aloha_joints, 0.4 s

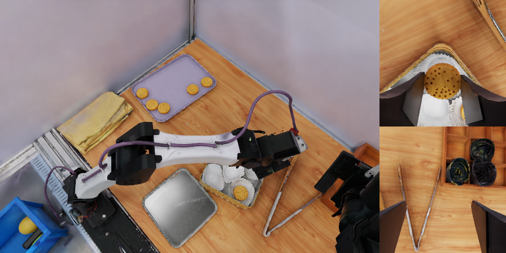R joints 20 100 99 -37 21 1, 468 -196 274, 82 -7 -57, 5 -98 19, 86. L joints -37 134 115 -36 -7 -10, 462 -22 71, 53 -24 -82, -41 -91 0, 48. Camera 156 2 764, 31 30 -90, 71 -71 0
[-0.652, 2.345, 2.015, -0.631, -0.131, -0.180, 0.55, 0.349, 1.741, 1.736, -0.641, 0.360, 0.021, 1.00]

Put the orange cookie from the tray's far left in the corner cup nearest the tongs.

[-0.650, 2.353, 1.995, -0.637, -0.134, -0.177, 0.43, 0.349, 1.741, 1.736, -0.641, 0.360, 0.021, 1.00]
